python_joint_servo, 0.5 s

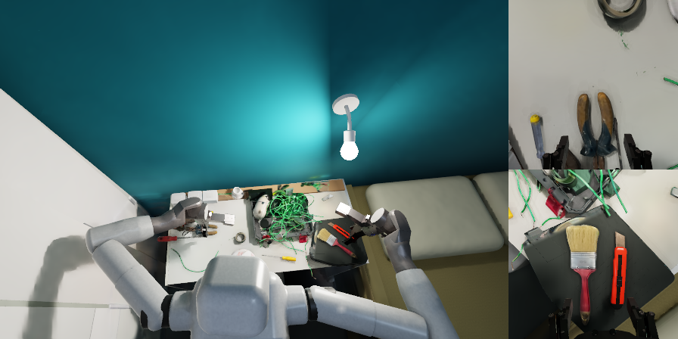R joints 61 110 -71 -110 28 35 69, 257 -469 161, 6 18 -98, 77 -64 -7, 69. L joints -93 46 115 -113 -25 54 -52, 345 172 63, 0 0 -100, -100 10 0, 68. Camera 8 -46 1265, 47 -2 -88, -4 -100 0
right.servo_j([1.057, 1.926, -1.247, -1.921, 0.497, 0.607, 1.207])
right.gripper.move(0.069)
left.servo_j([-1.626, 0.811, 2.000, -1.965, -0.435, 0.942, -0.908])
left.gripper.move(0.068)

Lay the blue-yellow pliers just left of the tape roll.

right.gripper.move(0.070)
left.servo_j([-1.525, 0.783, 2.011, -1.908, -0.423, 0.915, -0.828])
